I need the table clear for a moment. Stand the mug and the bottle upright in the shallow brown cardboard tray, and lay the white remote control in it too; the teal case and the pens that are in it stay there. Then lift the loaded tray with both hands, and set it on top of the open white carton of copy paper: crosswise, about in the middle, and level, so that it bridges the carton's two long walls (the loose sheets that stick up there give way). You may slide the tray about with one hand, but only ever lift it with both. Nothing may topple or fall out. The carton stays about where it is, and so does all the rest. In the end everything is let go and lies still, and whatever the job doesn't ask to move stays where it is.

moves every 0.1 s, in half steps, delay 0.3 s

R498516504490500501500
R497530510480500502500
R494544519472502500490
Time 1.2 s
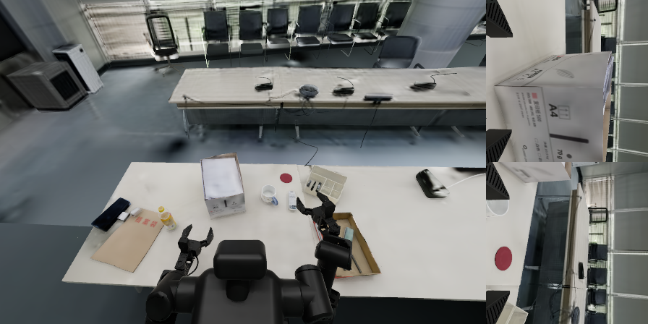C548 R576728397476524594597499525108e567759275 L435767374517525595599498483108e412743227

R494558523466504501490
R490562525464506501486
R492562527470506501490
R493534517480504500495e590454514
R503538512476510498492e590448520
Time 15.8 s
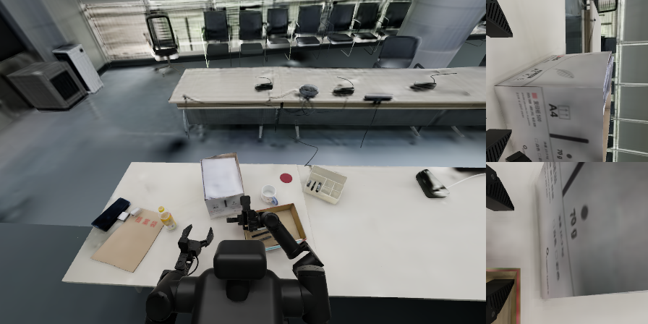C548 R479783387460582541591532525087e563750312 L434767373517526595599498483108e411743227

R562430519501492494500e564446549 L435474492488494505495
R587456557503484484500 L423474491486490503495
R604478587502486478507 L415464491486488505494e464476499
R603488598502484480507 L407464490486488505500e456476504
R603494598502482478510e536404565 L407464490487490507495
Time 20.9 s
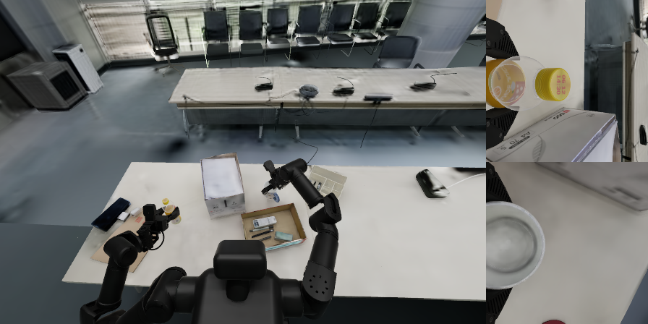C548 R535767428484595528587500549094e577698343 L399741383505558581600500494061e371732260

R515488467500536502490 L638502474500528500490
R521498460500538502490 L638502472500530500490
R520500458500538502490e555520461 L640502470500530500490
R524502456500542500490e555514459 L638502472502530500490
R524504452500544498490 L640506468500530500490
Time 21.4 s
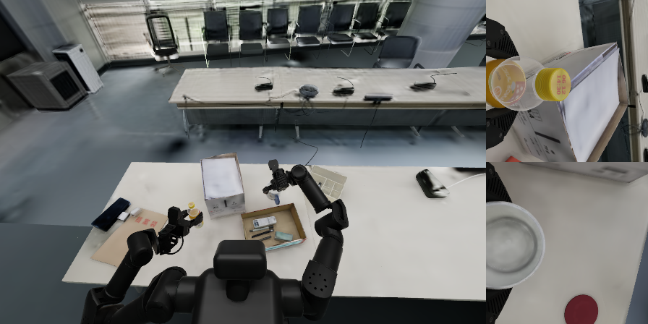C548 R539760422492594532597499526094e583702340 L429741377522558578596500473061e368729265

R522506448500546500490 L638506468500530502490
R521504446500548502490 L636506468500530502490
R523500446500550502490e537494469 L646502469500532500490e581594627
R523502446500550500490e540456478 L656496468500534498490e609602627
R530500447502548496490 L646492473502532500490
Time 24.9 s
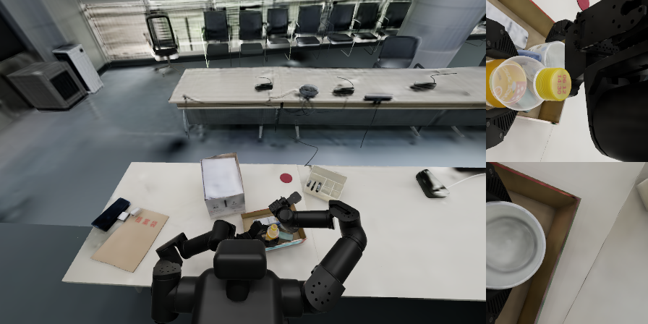C548 R558783384529594517550501413094e598689331 L534764356570558542551501414061e408747320

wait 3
R500500500500500500514 L498502498498500500525
R500500500500500500508 L498502498498500500525
R500500500500500500506 L498502502500500500522
L500498504502500500510
hold
hold
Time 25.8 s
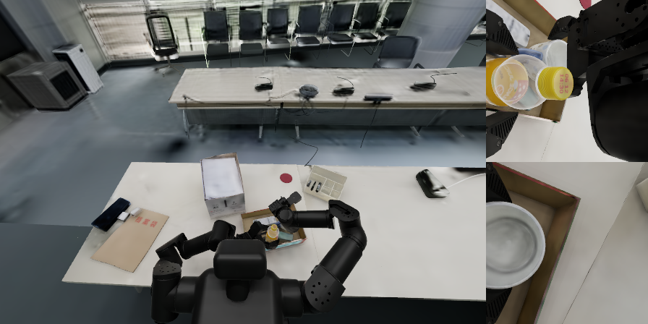C548 R558783384529594517550501413100e598689331 L533764355570558542551500414078e408747320

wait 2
R496486496 L487488493
R490470495 L473476484
R483444491502498500500 L448458474
R481426488502494500500 L433446466500498500500
R497436490508478501489 L426462482490474501490
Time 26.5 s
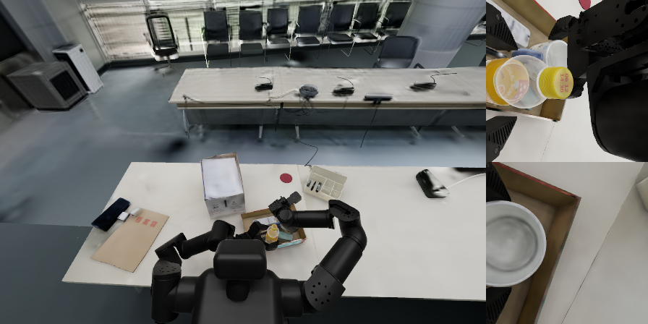C548 R558781383529594517550500413102e598688331 L532763354570558541551500414084e406746320

R515454491514464503489e557460439 L426486502482450502490
R536478479516456503480e576474407 L439508509478446502483
R542486480520450502485 L451516514478448502487
R548498478518450502478 L458522522478452502483
R548502478516450503484 L462526525478454502488
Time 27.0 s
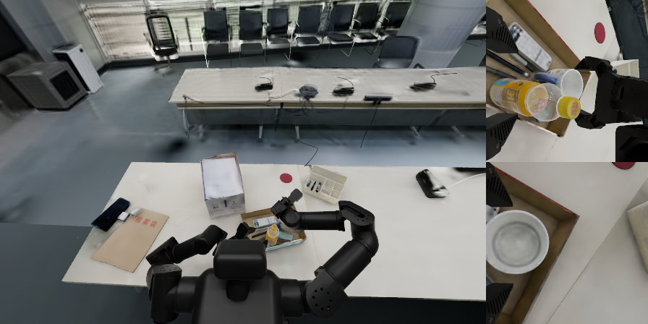C548 R556769381525593526563505422095e604681325 L516755350560562550566495425078e400747315

R550504480518452502477 L461528537478454504484
R551504482518452504484 L458528546482456506489
R551508484518454504478 L447532565483452510485e483298654
R553504489520456502484 L434540578481446512489e512318621
R549506488516460503480e486522409 L432538590483444512485e529356586
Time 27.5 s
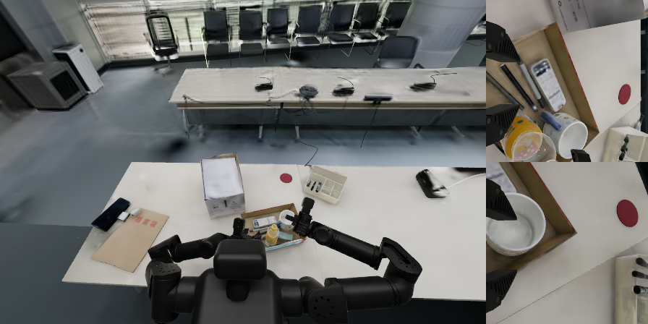C548 R566768376501585552594517470062e622690285 L505760357534575557593483466054e399741321

R549508488514464501486e488504433 L441530587485450509489e535408551
R539508489510472499486 L463520563490464505489
R529508489506482499492 L478512546494474503493
R516502497504492500495 L490510521494488503500e511486509
R510502497 L497500510e505486506
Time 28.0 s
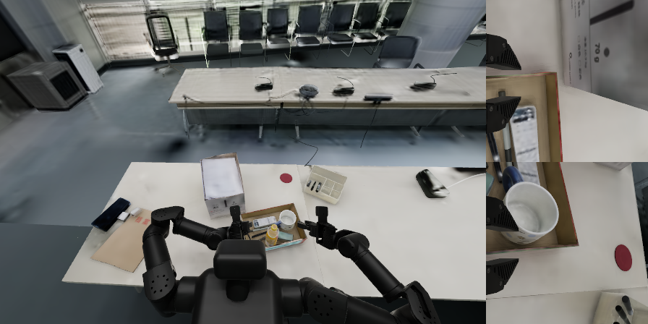C548 R576770373475576560597521513035e621700259 L492768374506586551599487510034e402709344

hold
hold
hold
hold
hold
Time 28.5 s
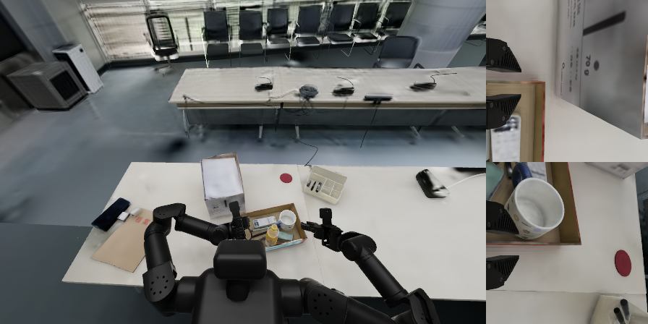C548 R579770372472575560596521519029e620700256 L490770378501587549598488519029e404706345

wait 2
R494516505 L500518504
R489532507 L503534508
R484550505 L501554508500500500500
R482558506498502500500 L501560510e512500505
R484556503 L499558506498502502500e515492507
R484546501 L497544510
R492526503498500500471 L497524506502500500470
R496512500498500500471e503490514 L498512500500500500470
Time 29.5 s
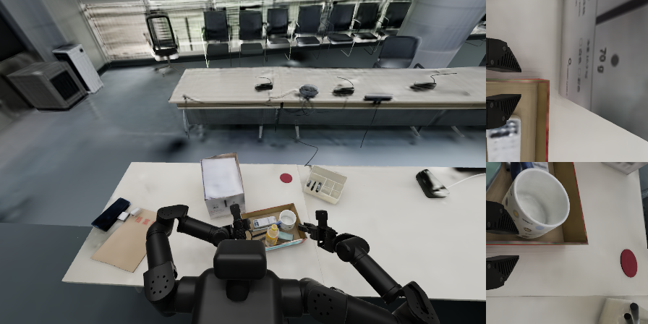C548 R576779374472574561596521518029e621700260 L492780380502587549598487518029e406708345

R500502502500502500480 L500504498500500500480e506484505
L500502500500500500493e507484507
L500502500500502500493
L500502500500502500493
hold
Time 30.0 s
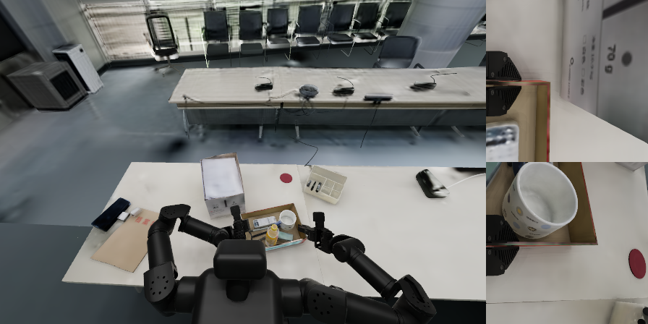C548 R575784375473575560596521518004e622699264 L491784381502587550598487518007e408708346

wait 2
R498490500 L500492500
R498480500 L500480500
R500462502 L500464500
R501448506 L503448506e503454510
R501450510 L503450508e507448511
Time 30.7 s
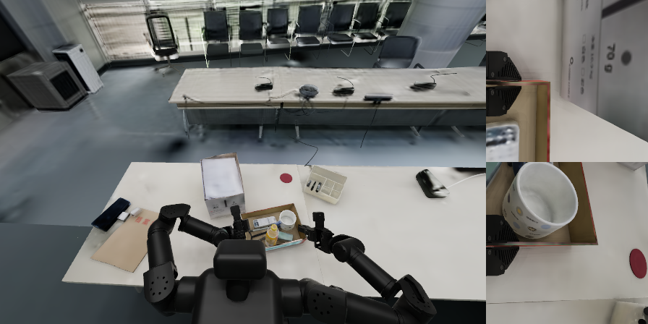C548 R574784374473576559596521517004e622699263 L491784380502587549598488517007e408706346

R501458510 L503456508
R503476508 L503474506
R503486506 L503486506
R503492506 L502490504
R501492506 L502490504
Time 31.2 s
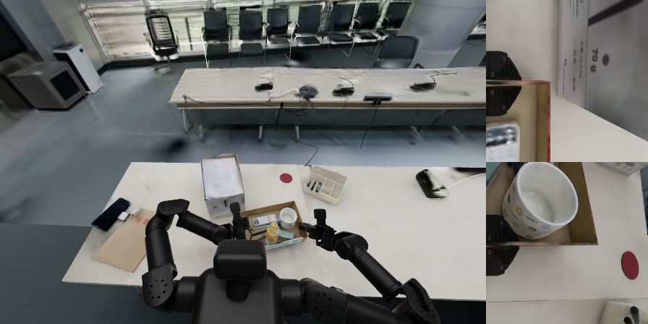C548 R574776374473576559596521518004e621699261 L491776380502587549598488517007e407699348

R501492506 L502490504
R503492506 L502492504
R502494504 L502494504
R500496504 L502496502
hold
hold
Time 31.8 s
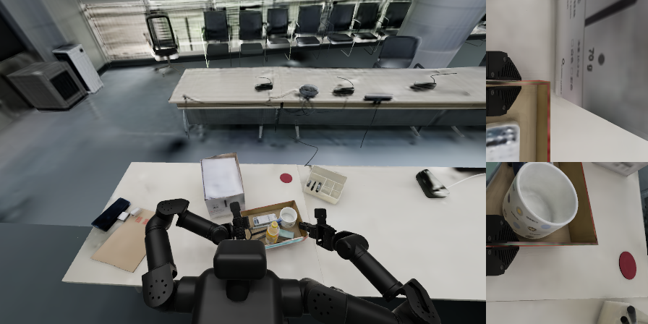C548 R574775374473575560596521518004e621699260 L491775380502587549598488517007e407698348

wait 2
R494486497 L494486501
R487474491 L490474499500502500493
R479450486500504500497 L480450500500506500493
R470434478500508500497 L472436500500508500493e459436486
R464410479502508500497 L468410503502508500493e450422478
R462394479502506500497 L466396501502508502493
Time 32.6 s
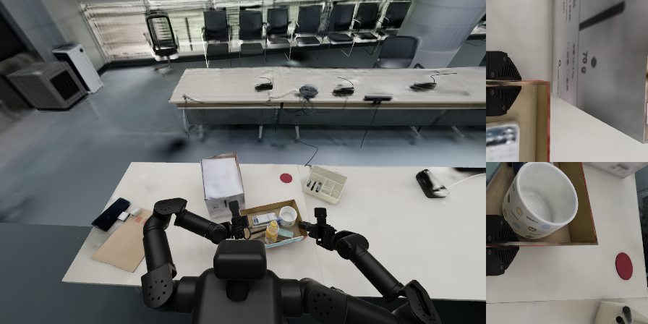C548 R573771373473575560596521516004e621699259 L489771380503587549598488516007e404695347

R471382484504504500497e504476502 L472384502502508500493
R477378488504504500497e507468507 L478380504502506500493
R482378496 L482378506
R484378501504502498496 L485378507502502500493
R468388529 L469390531
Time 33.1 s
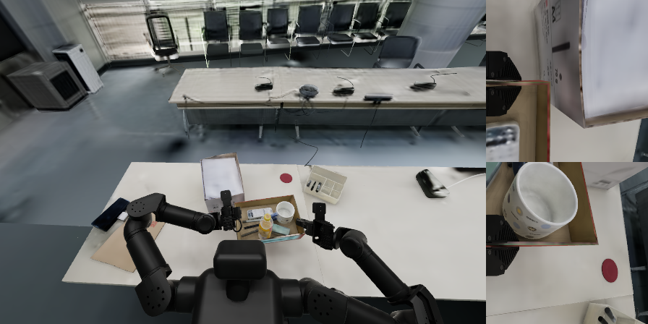C548 R564747367477576561597522509004e621697259 L482747380506587548599488509007e391679340

R452400550 L452402550
R436440576502496500497 L434440568
R428472593 L425472581502496498493
R422500595500496500496 L419500583498494498493
R422510595498494500497 L419512583498494500493
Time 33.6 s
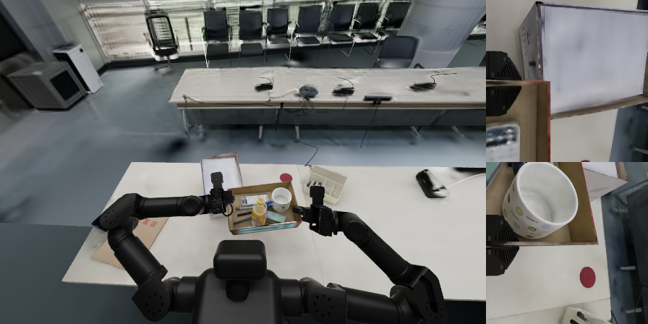C548 R555720373478575562597521508004e623688275 L473721387507587549599488507007e383669331

R422512597498494498497 L419516583496494500493
R422512597e446494621 L419514583496494500493
R422512595500496500497e440506614 L419514583498494498493
R420514597498494502497 L419514583498494498493
R422514597 L419514581496494498493
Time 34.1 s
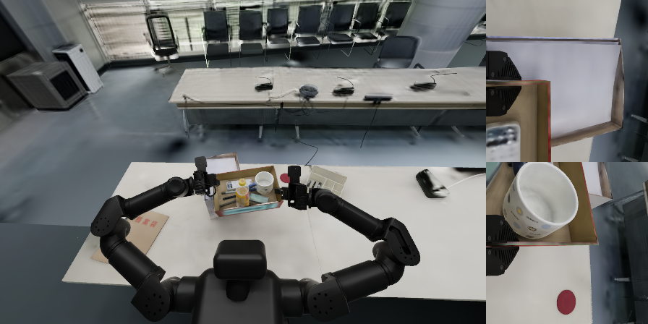C548 R536718398476575562597521512004e616677306 L453719408505586550599488511007e377672326

R422510597500496500497 L417512583498492500493
R424510593500496500497 L421514581498492500493
R428510591498496498497 L424514577498494498493e531512533
R438508578e417506557 L435512566e531512531
R451506564500498500497e428510544 L447510555498496498493
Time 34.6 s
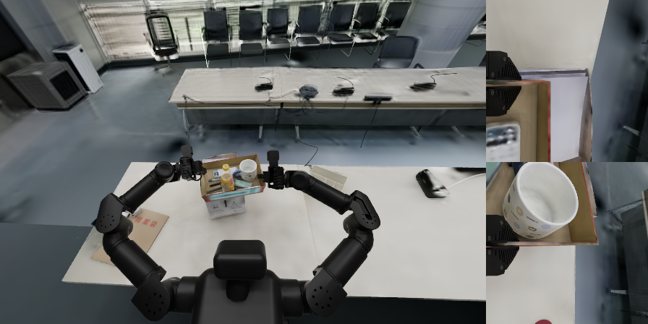C548 R516721422473575561596521516004e598676330 L433721430503586551598488515007e379672329

R464508547 L461508541
R471508539 L469510531
R484522521 L481526516
R495534510 L492538505
R502536502 L500540498
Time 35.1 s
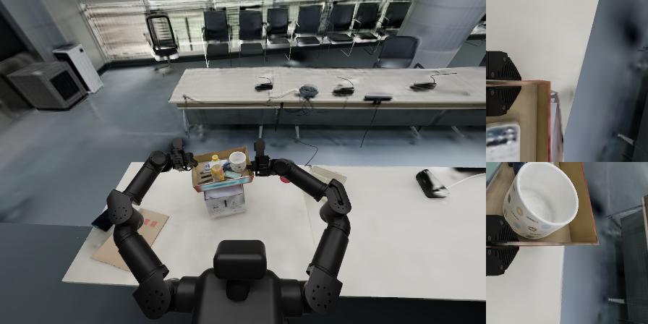C548 R502722439472575560596521518004e580677342 L419723445502586550598488517007e386673335

R502528500 L500532496
R504514502 L502518498
R504506502 L502510498
R504504502 L502508498
R504504502 L502508498
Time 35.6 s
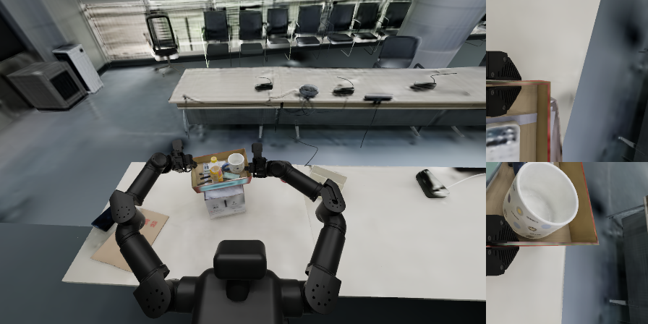C548 R500728441472575560596521518004e577679344 L417728447501586550598488517007e387675336

R504504502 L502508496
R504502502 L502508496
R504502500 L502508496
R504502500 L502506498
R504502500 L502506498
L502506498
L500506498
L500506498
L500506498
L500506498
L500506498
L500506498
L500506498
R500500500500498500526 L500504498498498500522
R500500500500498500526 L500504498498498500522
R498500500500498500521 L498504498500500502518
R494502499500498500508 L494492503502498500508
R496502498 L496490504
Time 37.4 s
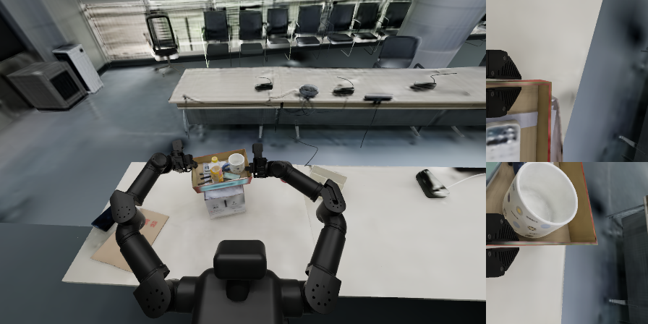C548 R501729441472575560596521518014e578679344 L418730446502587549598487518015e387675336

R496502498 L496490504
R496502498 L498494502
hold
R501484492 L500482496
R505468488 L499464490
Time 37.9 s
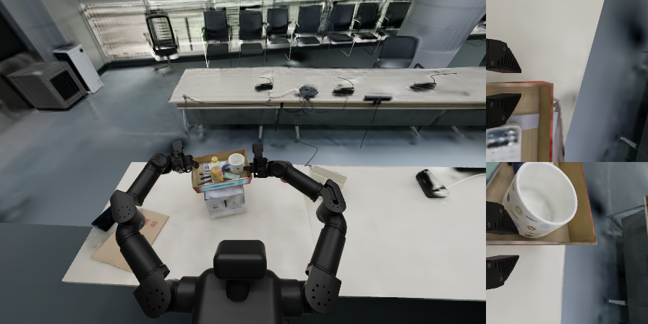C548 R501728441472575560596521519028e578679344 L417730446502587549598488518028e387676336

R512436477 L500434480
R517416466 L500416472
R522406458502500502516 L499404466502502500516
R524410452502500500516 L499406460502502500516
R521430462502500500518e525490484 L497428468502500500518
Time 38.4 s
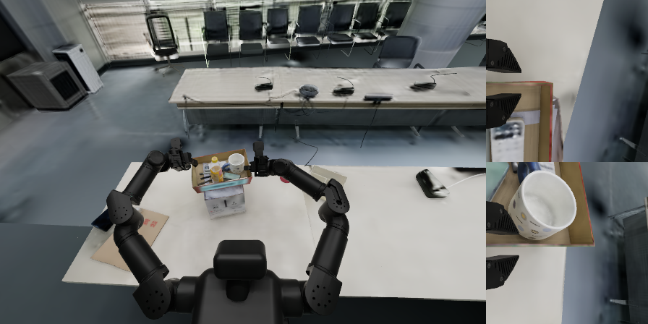C548 R502724438472576559596521519028e579677343 L417723444501587549597488519028e386673335

R512448473502500502510e517498490 L500450476502500500511e493496493
R505478486500500502505 L501478488500502500506e496504498
R501492494 L504494496
hold
hold
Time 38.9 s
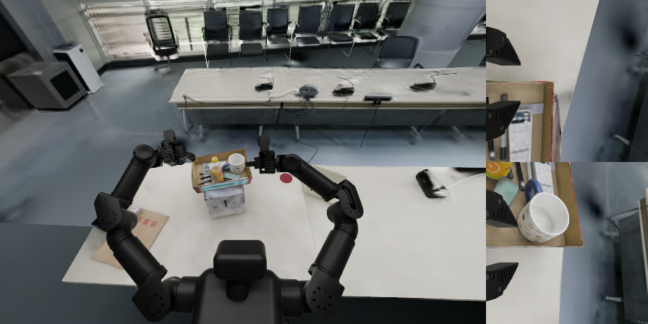C548 R507705428472575560596521519047e586672338 L416703436501587550597488519047e383667331

hold
hold
hold
hold
hold
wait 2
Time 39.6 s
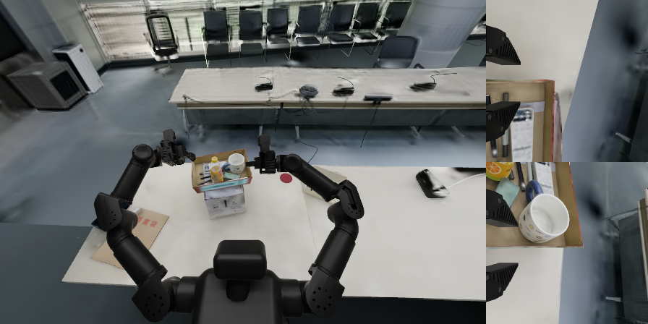C548 R507704428472575560596521519048e586671338 L417702435502587550598488518049e383667331

hold
hold
hold
hold
hold
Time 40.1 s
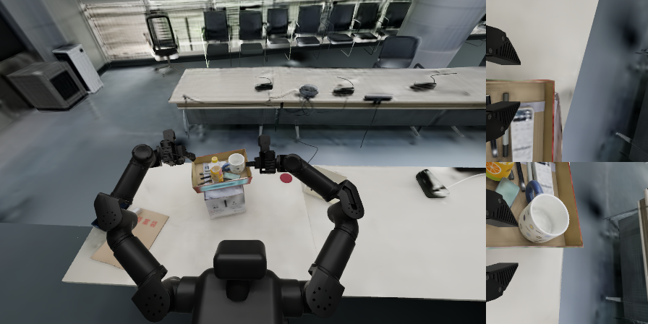C548 R507704428472575560596521519048e586671338 L417702435502587550598487518049e383667331

hold
hold
hold
hold
hold
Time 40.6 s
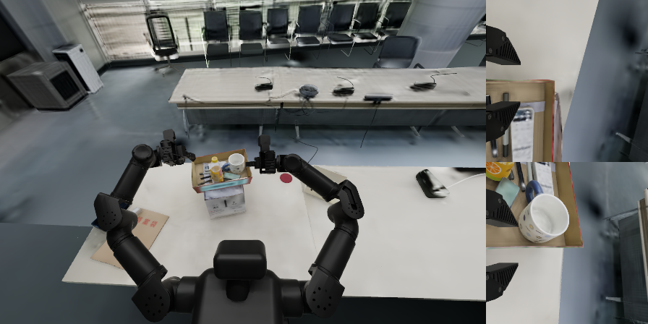C548 R507704428472575560596521519048e586671338 L417702435502587550598487518049e383667331

done
